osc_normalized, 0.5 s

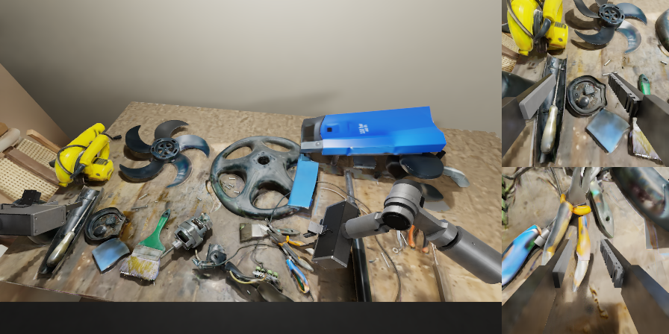R 450 -156 52, 25 38 -89, 91 -41 9, 31. L 489 496 194, 71 -3 -70, -4 -100 0, 60. Base. Camera 144 1 731, 66 1 -75, 0 -100 -1

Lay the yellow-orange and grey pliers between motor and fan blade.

[0.012, 0.003, -0.069, -0.002, -0.004, 0.004, 0.33, 0.000, 0.000, 0.000, 0.000, 0.000, 0.000, -0.30, 0.000, 0.000, 0.000]
